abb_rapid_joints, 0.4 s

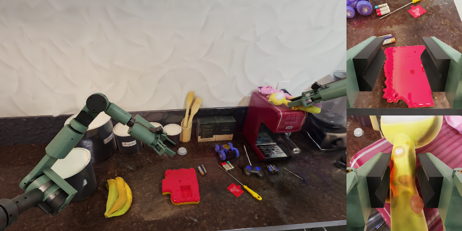R joints 148 -36 -76 -47 78 104 -57, 754 -544 339, 47 63 -62, 80 -60 -1, 25. L joints 30 89 -68 -80 -65 87 30, 607 5 212, -1 -74 -67, -100 1 0, 35. Torso joints 643. Base. Camera 98 -2 690, 85 0 -53, -1 -100 -1
T_ROB_R: MoveAbsJ [148.5,-35.9,-76.4,-47.3,78.0,104.0,-57.3], vmax, fine, tool0;
T_ROB_R: g_MoveTo 25.2;
T_ROB_L: MoveAbsJ [29.7,89.5,-68.1,-80.4,-65.3,86.7,30.2], vmax, fine, tool0;
T_ROB_L: g_MoveTo 35.1;
Set_torso [643.0];
Set_base [0.0,0.0,0.0];

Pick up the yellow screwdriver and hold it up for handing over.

T_ROB_R: MoveAbsJ [148.7,-35.9,-76.5,-47.2,78.0,104.0,-57.3], vmax, fine, tool0;
T_ROB_R: g_MoveTo 40.2;
T_ROB_L: g_MoveTo 34.0;
